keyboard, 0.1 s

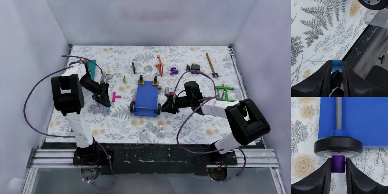R 87 871 437, -91 40 8, 9 2 100, 17. L -206 855 458, 73 64 -23, 59 -76 -27, 13. Camera 937, -1 86 50, 100 1 0

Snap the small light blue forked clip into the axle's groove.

R> x17 L> d3 i3 e2 l2 x13
